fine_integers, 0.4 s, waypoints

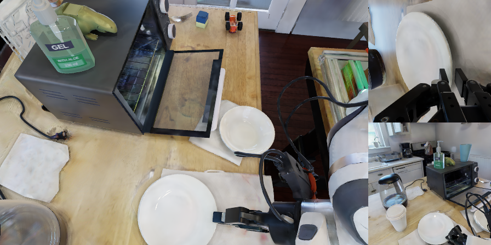R 429 292 33, 76 -7 -64, -64 7 -77, 18. Camera 509 346 574, 2 -46 -89, -100 -7 1
42881,29244,3313,-16176,18000,-8356,1780

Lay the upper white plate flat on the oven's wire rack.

42985,29479,2919,-16509,18169,-8094,1800
